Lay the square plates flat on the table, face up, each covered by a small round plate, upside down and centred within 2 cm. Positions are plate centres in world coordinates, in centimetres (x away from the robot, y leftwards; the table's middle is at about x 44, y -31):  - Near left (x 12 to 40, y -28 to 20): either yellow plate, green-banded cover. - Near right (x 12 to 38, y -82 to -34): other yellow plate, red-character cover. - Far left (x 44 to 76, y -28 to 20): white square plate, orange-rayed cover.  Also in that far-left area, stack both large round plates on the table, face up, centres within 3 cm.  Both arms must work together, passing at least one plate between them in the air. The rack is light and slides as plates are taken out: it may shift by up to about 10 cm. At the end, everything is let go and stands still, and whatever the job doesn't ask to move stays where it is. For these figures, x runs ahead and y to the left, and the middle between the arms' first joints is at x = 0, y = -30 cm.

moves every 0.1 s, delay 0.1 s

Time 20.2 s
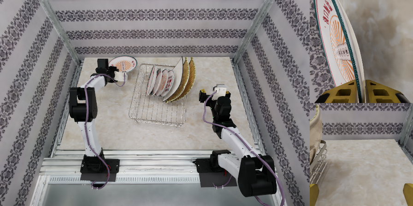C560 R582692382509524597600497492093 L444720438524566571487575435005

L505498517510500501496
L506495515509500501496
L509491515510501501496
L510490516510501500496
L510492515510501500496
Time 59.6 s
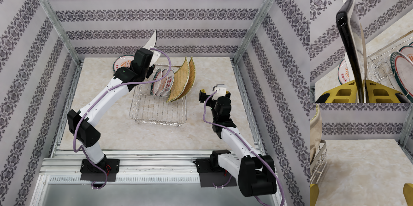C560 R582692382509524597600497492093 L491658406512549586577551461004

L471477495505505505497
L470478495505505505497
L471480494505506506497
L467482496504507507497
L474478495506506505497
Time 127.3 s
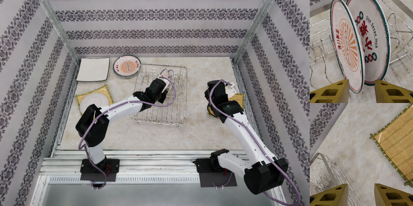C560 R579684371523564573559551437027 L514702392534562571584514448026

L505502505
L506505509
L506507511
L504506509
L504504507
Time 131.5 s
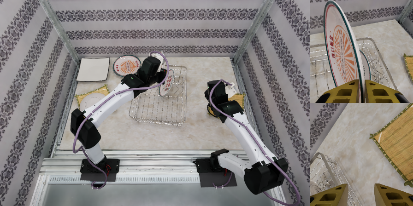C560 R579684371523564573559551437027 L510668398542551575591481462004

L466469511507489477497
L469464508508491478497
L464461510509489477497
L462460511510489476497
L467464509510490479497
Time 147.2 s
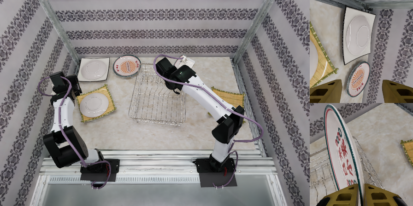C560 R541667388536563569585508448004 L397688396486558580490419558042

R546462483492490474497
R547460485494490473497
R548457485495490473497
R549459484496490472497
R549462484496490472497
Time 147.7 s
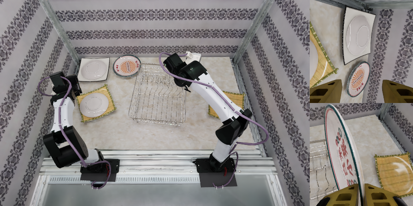C560 R555660386547559566588476459004 L397688396486558580490419558042

R549470484496490471497
R547479486495490471497
R544486489496490471497
R541489492497490472497
R541493493498490473497
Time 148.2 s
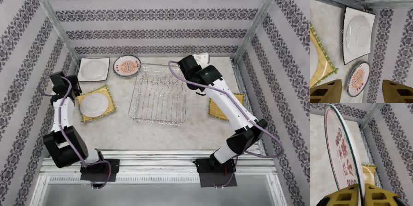C560 R572658381557550565578442476004 L397688396486558580490419558042

R540494494499490474497
R539498495500490475497
R538500496501490475497
R525493499504492482497
R524493500505492483497
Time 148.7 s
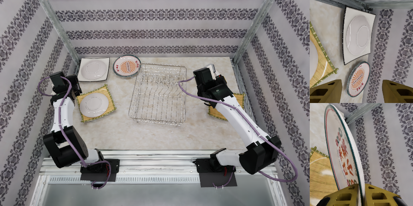C560 R588667377564540566557418494003 L397688396486558580490419558042

R524494500505491482497
R522496498505493485497
R523497498504491484497
R521497501505488484497
R517497500506489488497
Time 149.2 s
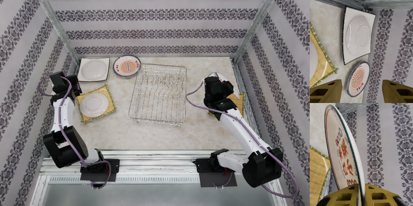C560 R598675375567530568538408503003 L397688396486558580490419558042

R517499500506489486497
R514500503507487485497
R509497503508488489497
R509500503508488488497
R506499505510487488497
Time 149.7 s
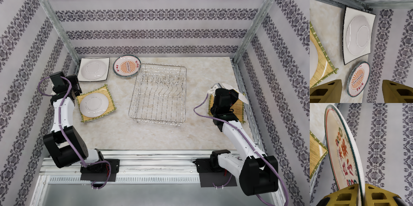C560 R607685372568526569522403514003 L397688396486558580490419558042

R502496505511488491497
R502499504511490491497
R498496507512489493497
R498501507512490493497
R497502505510491494497
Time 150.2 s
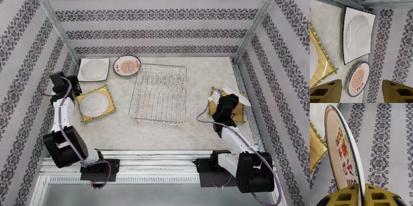C560 R611696371566521572512402518003 L397688396486558580490419558042

R494495506512492495497
R494489506513492497497
R494486506514493497497
R495487505513494498497
R494487504512494498497
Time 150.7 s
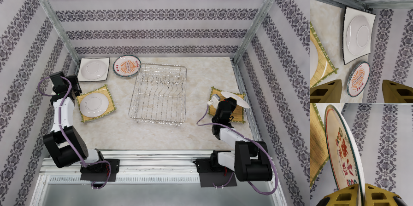C560 R612702372565519574508402519003 L397688396486558580490419558042

R494487503511494498497
R494487503511494498497
R495489502511494498497
R495487502510494499497
R495484502510494499497
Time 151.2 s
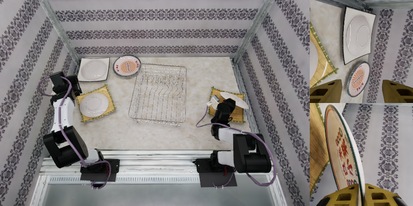C560 R612705372565518574507402518003 L397688396486558580490419558042

R494480503511494499497
R494481503511495499497
R494482502510495499497
R494483502509495499497
R494484502508495499497
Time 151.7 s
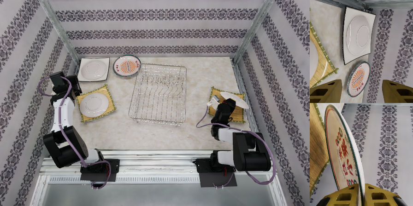C560 R612704372564516575506401516003 L397688396486558580490419558042

R496484502508496500497
R497485501507498500497
R499487501506499500497
R500492500504500500497
R500497500
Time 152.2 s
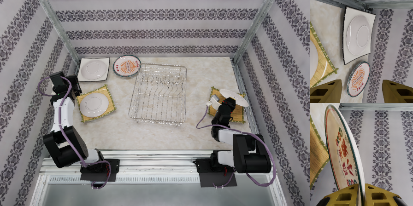C560 R610700373561511579505401509003 L397688396486558580490419558042

hold
hold
R501502499
R501502499
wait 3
R497515504499500501497
R494529508499500502497
R494530508
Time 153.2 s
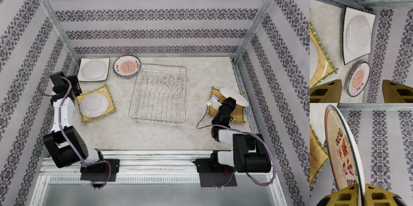C560 R610703374561511578505401510003 L397688396486558580490419558042

R496519504
R497498502506501502497
R498499501504501502497
R498504500502501502497
R499506500
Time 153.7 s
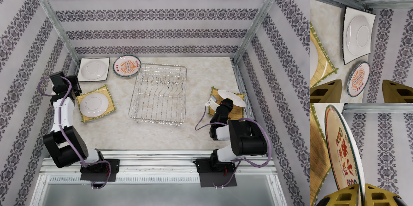C560 R610706375560510579505401509003 L397688396486558580490419558042

R499508499
R498507498497502503514
R498505497496502505506
R498508496490501508519
R498513495485501511512
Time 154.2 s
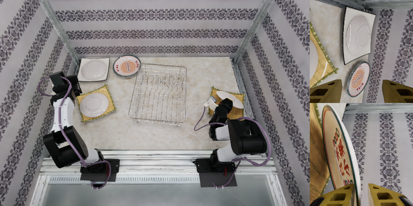C560 R609707374560513579510401510015 L397688396486558580490419558042

R497521495479501513518
R495532495474500516510
R494542494470499517511
R494547491469498518506
R494548489469498519506
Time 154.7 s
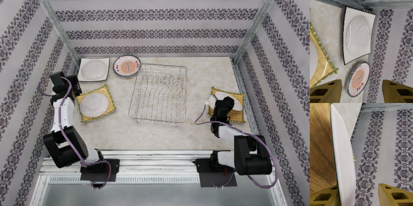C560 R607712374556537574526407527038 L397688396486558580490419558042

R495546488470498520500
R493539485474499517500
R490535482477499514500
R485525476482499510500
R484515474487499507500
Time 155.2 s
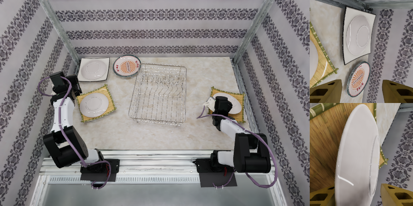C560 R605723371548562562541421546041 L397688396486558580490419558042

R484493475491499504500
R485473476494499503500
R491455479494501502500
R498443483493502500500
R507442483490502499500
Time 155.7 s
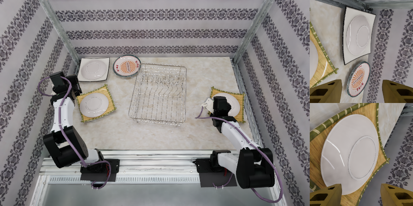C560 R599709369543562565544422545041 L397688396486558580490419558042

R512448479487502499500
R522456477486501499500
R529460477485500499500
R534468479486497499500
R532473482486494500500
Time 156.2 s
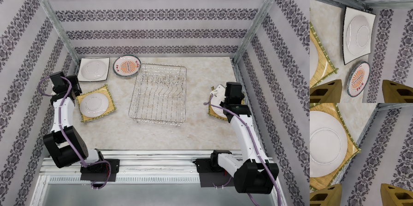C560 R610684368549561562546421541041 L397688396486558580490419558042

R527484486487493501500
R521491489487491501500
R511500491487491502500
R504503492489491503500
R497505493490492503500
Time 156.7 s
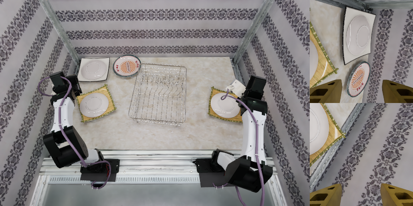C560 R622676366550563560545422544041 L397688396486558580490419558042

R494506492491493503500
R493506492492494503500
R494506492492496503500
R495506492493496503500
R495505491493497502500
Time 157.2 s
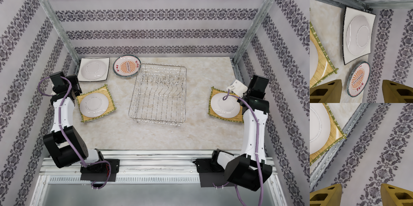C560 R621676367547564561544423547041 L397688396486558580490419558042

R496506491493497502500
R496507492494498502500
R497507494495499502500
R498506496497499502500
R499503498
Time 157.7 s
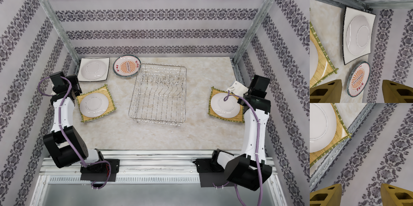C560 R620678365544568558544427552041 L397688396486558580490419558042

hold
hold
hold
hold
hold
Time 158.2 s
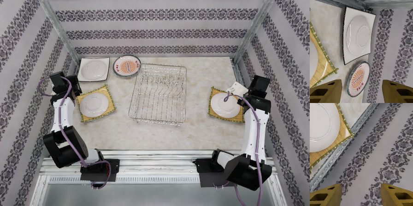C560 R620678364544569558544428553041 L397688396486558580490419558042

hold
hold
hold
hold
hold
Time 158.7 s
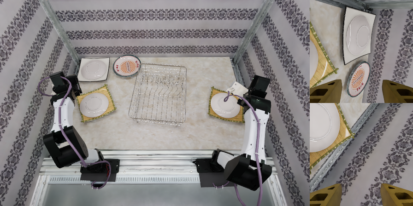C560 R620678364544569558544428553041 L397688396486558580490419558042

hold
hold
hold
hold
hold
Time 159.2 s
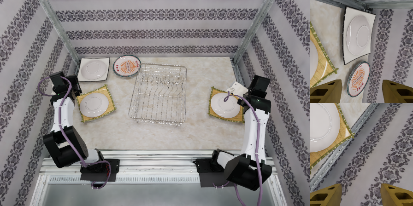C560 R620678364544569558544428553041 L397688396486558580490419558042

done
